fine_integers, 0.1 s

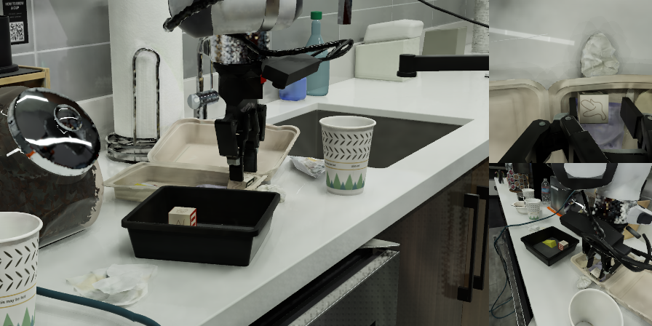R 598 469 45, 2 -3 -100, -98 22 -3, 49. Camera -592 232 366, 95 19 -25, 19 -98 0
59776,46922,4479,-19638,24504,-533,4871

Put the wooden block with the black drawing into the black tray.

60170,47511,3184,-19568,24346,-502,4841
